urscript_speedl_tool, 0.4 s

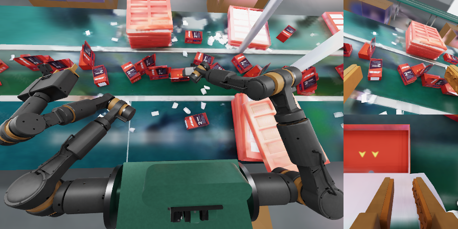R 165 750 536, -6 88 47, 99 1 12, 15. L -379 425 305, -4 38 93, 95 -27 16, 72. Camera 857, 4 95 31, 100 -5 0

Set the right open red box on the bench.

speedl(in_tool([0.032, 0.009, 0.023, -0.02, 0.00, -0.01]), a=5) # right
rq_move(188) # right
speedl(in_tool([0.000, 0.000, 0.000, 0.00, 0.00, 0.00]), a=5) # left
rq_move(0) # left
